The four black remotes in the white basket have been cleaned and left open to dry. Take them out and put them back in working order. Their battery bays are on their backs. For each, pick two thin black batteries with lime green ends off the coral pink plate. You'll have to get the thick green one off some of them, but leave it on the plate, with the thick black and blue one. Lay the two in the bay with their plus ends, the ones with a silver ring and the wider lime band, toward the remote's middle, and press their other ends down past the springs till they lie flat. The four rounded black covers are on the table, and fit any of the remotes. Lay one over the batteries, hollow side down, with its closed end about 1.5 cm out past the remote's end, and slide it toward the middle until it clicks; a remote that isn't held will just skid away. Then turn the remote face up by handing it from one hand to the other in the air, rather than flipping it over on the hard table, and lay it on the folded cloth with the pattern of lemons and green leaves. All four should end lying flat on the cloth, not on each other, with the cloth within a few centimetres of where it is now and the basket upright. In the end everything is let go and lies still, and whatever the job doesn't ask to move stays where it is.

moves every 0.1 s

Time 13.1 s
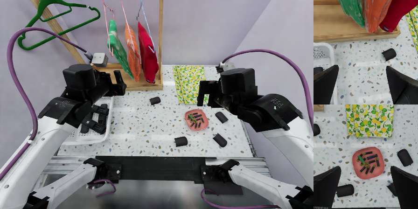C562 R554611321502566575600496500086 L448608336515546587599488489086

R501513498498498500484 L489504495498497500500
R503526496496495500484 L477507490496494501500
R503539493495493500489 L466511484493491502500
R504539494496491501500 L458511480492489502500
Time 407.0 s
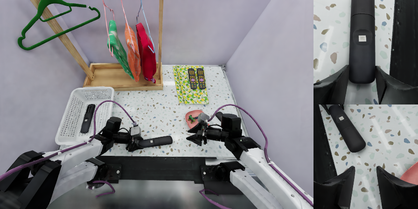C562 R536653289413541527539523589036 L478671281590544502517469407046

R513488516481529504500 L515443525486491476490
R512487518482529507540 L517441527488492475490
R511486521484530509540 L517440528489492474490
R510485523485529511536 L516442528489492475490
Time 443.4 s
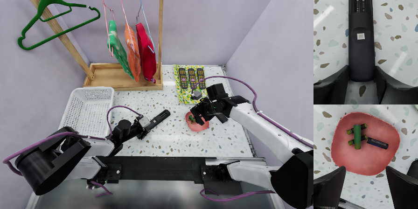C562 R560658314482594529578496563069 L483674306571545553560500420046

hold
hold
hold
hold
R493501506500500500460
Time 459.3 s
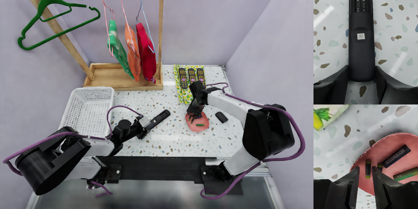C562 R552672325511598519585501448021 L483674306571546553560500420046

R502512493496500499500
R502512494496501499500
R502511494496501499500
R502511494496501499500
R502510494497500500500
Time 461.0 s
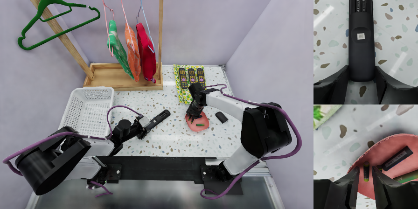C562 R552675324511598517586500448021 L483674306571546553560500420046

hold
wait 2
R500500499499500499479
R500500499499500499479
R501500500500500499489
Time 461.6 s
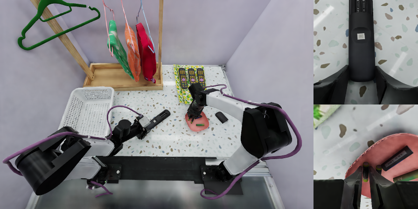C562 R552676324510598516586500448009 L483674306571546553560500420046

R501499501500501499492
R501499501500501499492
R501499501500501499492
R501486503
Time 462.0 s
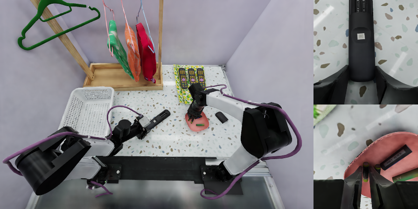C562 R552676323511598515585499448009 L483674306571546553560500420046

R500473504
R487457506503505497492
R474443511506510495492
R460450512510512493492
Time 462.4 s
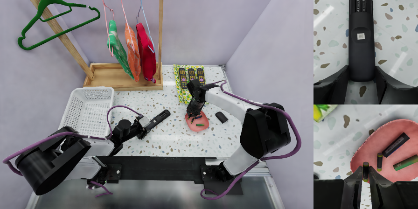C562 R548667324514598514583497445009 L483674306571546553560500420046

R455465508510514492492
R458483502508516491492
R475494503505514492492
R474497506507514492492
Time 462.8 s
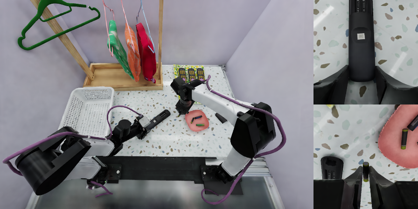C562 R534662324521596518578495437009 L483674306571546553560500420046

R471494509510514492492
R461491512513514492492
R467492509512510494492
R472493507512510495492
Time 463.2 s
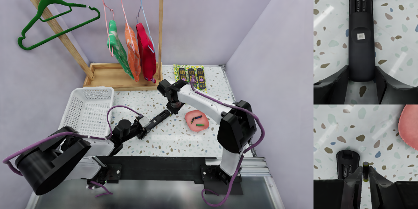C562 R522662325528593523571496430009 L483674306571546553560500420046

R480494508511510495492
R477493511512509496492
R477494510511507496492
R480494507510506496492
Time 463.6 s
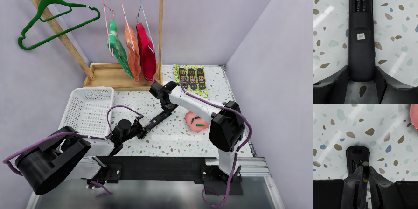C562 R516663326533591527566499425009 L483674306571546553560500420046

R487493507508505497492
R492495508508504497492
R494496507507503498492
R493498506507503498492
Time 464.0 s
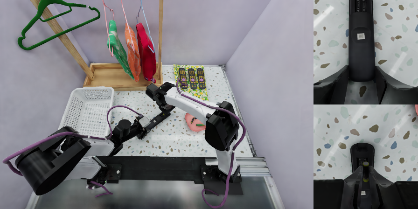C562 R513663327535589529562500422009 L483674306571546553560500420046

R491499506507502498492
R490500507508502498492
R490499508508501498492
R491497509507501499492
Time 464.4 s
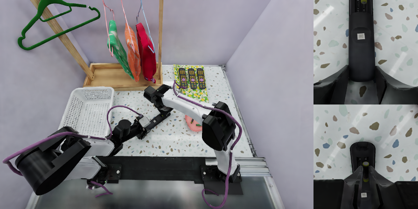C562 R512666326538588530561501421009 L483674306571546553560500420046

R493494509507500500492
R493493510506500500492
R494492509506500500492
R494492509506500500492
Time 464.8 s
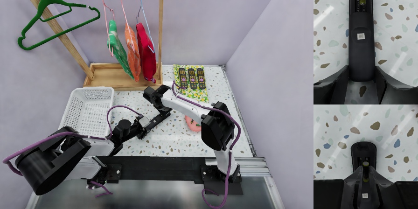C562 R512666326538587531560502420009 L483674306571546553560500420046

R494493508505499500492
R495494507505499500491
R497496505503499500491
R499499503
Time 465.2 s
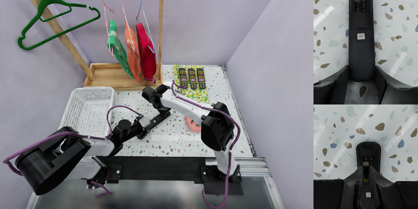C562 R510664328538586534561505421009 L483674306571546553560500420046

R499499502
hold
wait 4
R498503500499499499492
R496505500499498498492
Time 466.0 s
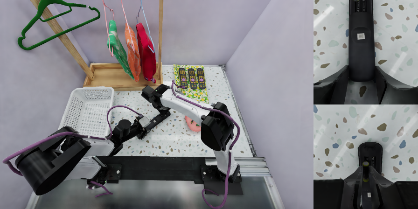C562 R510664329538586535561506421009 L483674306571546553560500420046

R496505500499498498491
R499505498499498497492
R501503497499498498492
R502501498
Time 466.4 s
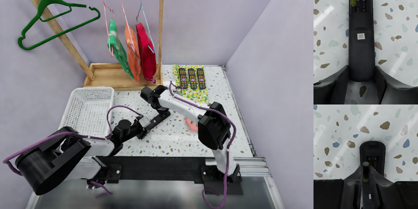C562 R509666329538585535562505421009 L483674306571546553560500420046

R502500498
R502500498
R502500498
R502500498
R502500498
R502500498
R502500498
R502500498
